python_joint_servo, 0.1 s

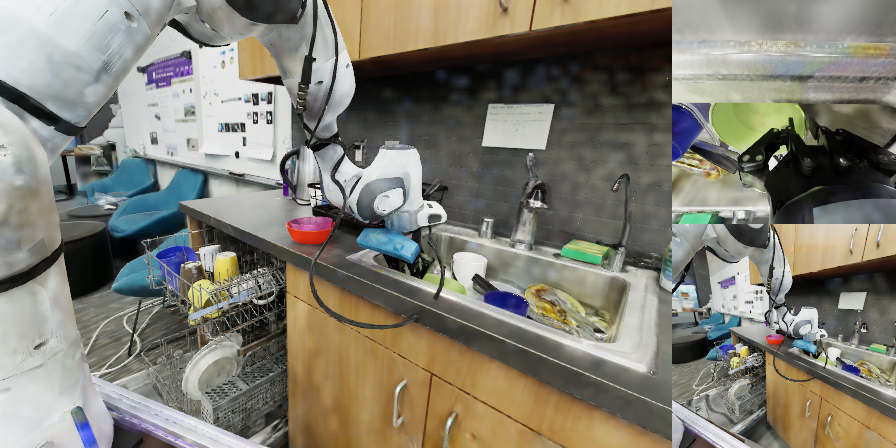R joints -27 37 -2 -111 13 166 -15, 594 -340 -56, 25 -12 -96, 41 91 0, 32. Camera -163 -405 296, 91 31 -27, 33 -94 3
arm.servo_j([-0.478, 0.648, -0.027, -1.945, 0.221, 2.891, -0.266])
arm.gripper.move(0.032)

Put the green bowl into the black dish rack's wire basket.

arm.servo_j([-0.478, 0.648, -0.026, -1.945, 0.221, 2.891, -0.266])
arm.gripper.move(0.029)
